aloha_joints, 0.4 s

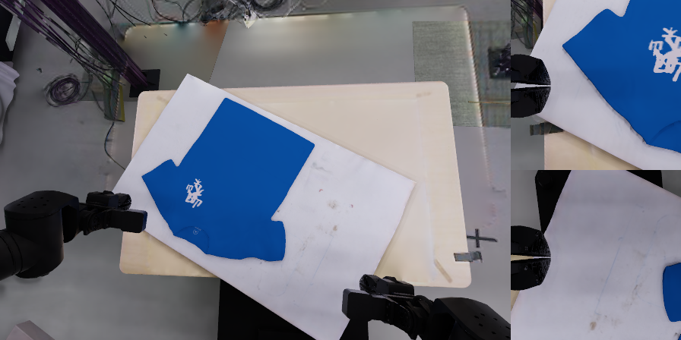R joints -11 -64 67 -141 -3 66 22, 171 -183 77, 8 21 -97, 99 -11 5, 0. L joints 75 115 21 -101 15 23 -16, 367 466 80, 21 9 -97, -97 16 -20, 0. Camera 297 -3 881, 20 12 -97, 2 -99 -12
[1.301, 2.008, 0.360, -1.771, 0.269, 0.410, -0.284, 0.00, -0.187, -1.115, 1.164, -2.463, -0.048, 1.149, 0.388, 0.00]

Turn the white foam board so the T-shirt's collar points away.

[1.315, 1.954, 0.426, -1.972, 0.425, 0.602, -0.216, 0.00, -0.407, -1.095, 1.326, -2.374, 0.129, 1.059, 0.580, 0.00]
